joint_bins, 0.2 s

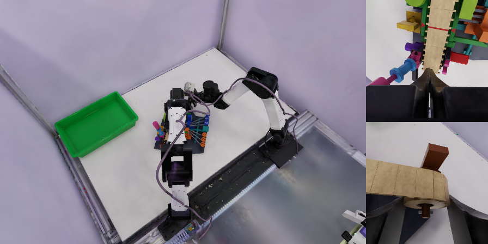R joints 22 120 57 49 -15 -20, 487 -65 64, 76 60 -25, 65 -72 25, 64. L joints -36 100 85 -57 -12 9, 321 131 144, 37 -1 -93, -63 -74 -25, 0. Camera -167 411 1055, 45 -33 -83, -60 -80 0

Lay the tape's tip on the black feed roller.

128 128 128 128 128 128 65 128 128 128 128 128 128 0
